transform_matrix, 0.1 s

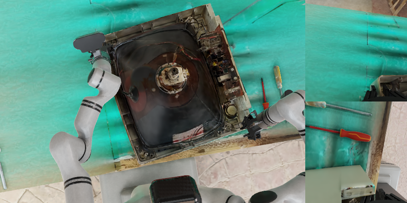R 186 -337 116, -22 16 -96, -96 -18 19, 21. L 570 128 94, 51 -2 -86, 12 -99 10, 21. Camera 253 97 1449, 7 -9 -99, -15 -99 8
right matrix: 0.142 -0.964 -0.223 0.186 -0.970 -0.181 0.164 -0.337 -0.199 0.193 -0.961 0.116; gripper: 0.021
left matrix: 0.853 0.121 0.508 0.570 0.155 -0.988 -0.025 0.128 0.499 0.100 -0.861 0.094; gripper: 0.021

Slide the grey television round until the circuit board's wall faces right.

right matrix: 0.125 -0.946 -0.300 0.154 -0.972 -0.178 0.154 -0.344 -0.199 0.272 -0.941 0.118; gripper: 0.017
left matrix: 0.845 0.082 0.528 0.572 0.160 -0.982 -0.103 0.092 0.510 0.171 -0.843 0.105; gripper: 0.017
